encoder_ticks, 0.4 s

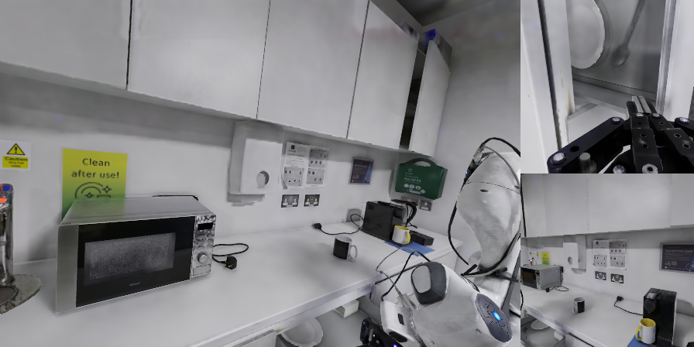R joints 42 -1 39 -149 -64 138 43, 166 417 -3, 62 2 -79, -79 -2 -62, 0. Camera -119 965 501, 86 -50 -10, -49 -86 12
2526,2042,2494,351,1321,3621,2536,0

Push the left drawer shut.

2533,2049,2499,354,1334,3616,2533,0
